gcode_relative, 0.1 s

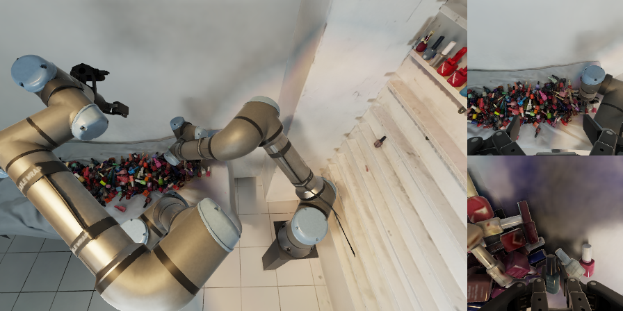R 464 152 123, -19 -16 -97, -31 -93 21, 22. L 370 366 628, 49 2 -87, -2 -100 -3, 87. Camera -188 -29 1145, 57 -4 -82, -6 -100 0

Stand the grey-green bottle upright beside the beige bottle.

T1 G91 G1 X0.4 Y-0.5 Z-2.6 A0.0 B0.0 C0.0 S22.3
